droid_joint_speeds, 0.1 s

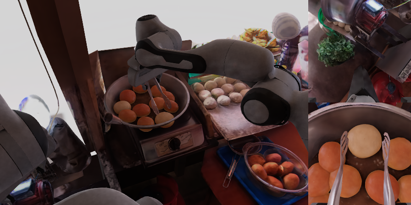R joints 29 47 9 -54 -6 96 -128, 621 116 290, -7 -4 -100, -50 87 0, 57. L joints 32 -59 15 -153 13 95 35, 154 512 408, 0 -1 -100, 75 -66 0, 78. Camera -242 279 983, 72 -15 -67, -20 -98 0

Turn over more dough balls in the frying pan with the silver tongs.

[-0.02, -0.04, 0.01, -0.23, -0.01, 0.19, 0.01, 0.28, 0.00, 0.00, 0.00, 0.00, 0.00, 0.00, 0.00, 0.00]
